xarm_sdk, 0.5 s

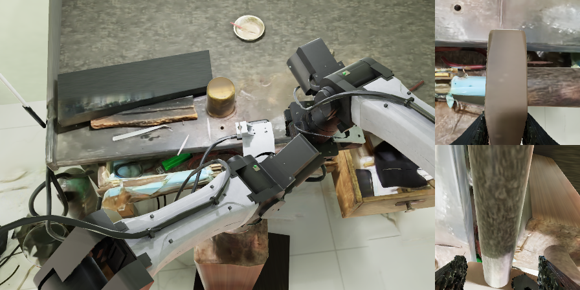R 344 -140 80, 8 20 -98, -99 -5 -9, 54. L 321 -66 52, 54 -7 -84, 0 -100 8, 26. Camera 25 30 836, 41 -3 -91, -11 -99 -1
right.set_servo_cartesian([344.3, -139.9, 79.6, -174.5, 11.0, -86.1])
right.set_gripper_position(488)
left.set_servo_cartesian([321.0, -65.9, 52.2, 174.4, -32.6, 3.1])
left.set_gripper_position(236)

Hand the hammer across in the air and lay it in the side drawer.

right.set_servo_cartesian([345.3, -140.7, 77.6, -174.5, 10.8, -86.0])
right.set_gripper_position(484)
left.set_servo_cartesian([317.9, -59.0, 73.6, 180.9, -34.1, 2.4])
left.set_gripper_position(0)
